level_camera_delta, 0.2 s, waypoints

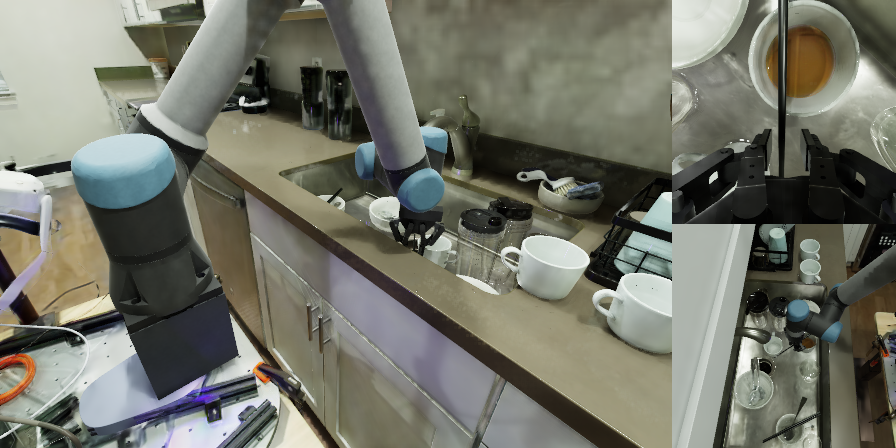R 196 470 685, 0 100 0, -98 -1 22, 27. Camera 362, 0 50 87, 100 0 0

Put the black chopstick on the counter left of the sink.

R503500499500500500473
